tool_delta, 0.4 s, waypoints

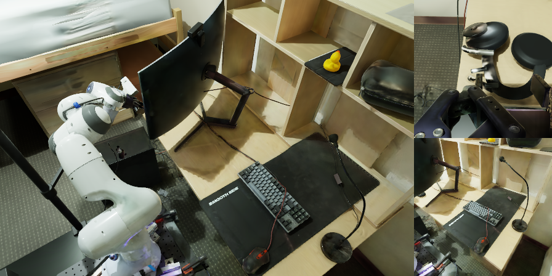R -351 1030 1133, 56 72 42, 57 4 -82, 61. Camera 1139, 0 75 66, 100 0 0

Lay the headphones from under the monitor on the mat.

R493484486500503492499
